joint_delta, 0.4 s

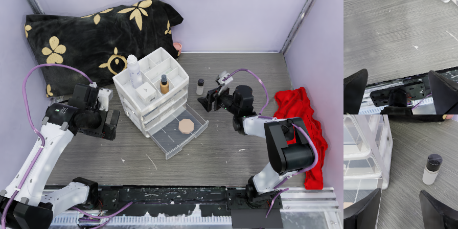R joints 10 92 36 42 -32 -2, 395 -140 123, 71 67 -21, 67 -74 -10, 56. L joints -17 62 65 -68 -1 -2, 199 246 192, 41 -11 -91, -26 -97 0, 87. Camera -174 -10 966, 49 1 -87, -1 -100 -1

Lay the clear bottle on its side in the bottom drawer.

R380771571843315515500 L500500500500500500501
